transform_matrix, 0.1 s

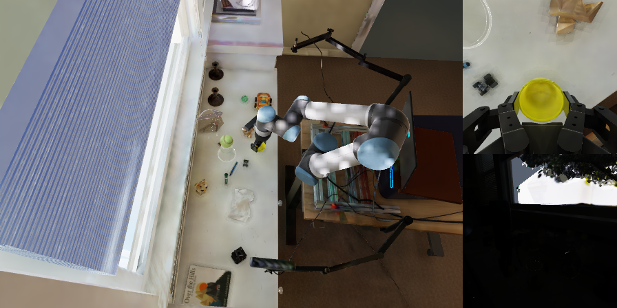R 306 -14 72, 1 0 -100, -64 -77 0, 54. Camera 397 728 1404, 3 -46 -89, -100 -8 0
matrix: 0.766 -0.643 0.010 0.306 -0.643 -0.766 -0.003 -0.014 0.009 -0.004 -1.000 0.072; gripper: 0.054

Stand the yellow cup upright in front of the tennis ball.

matrix: 0.766 -0.643 0.005 0.295 -0.643 -0.766 -0.001 0.001 0.005 -0.003 -1.000 0.036; gripper: 0.014
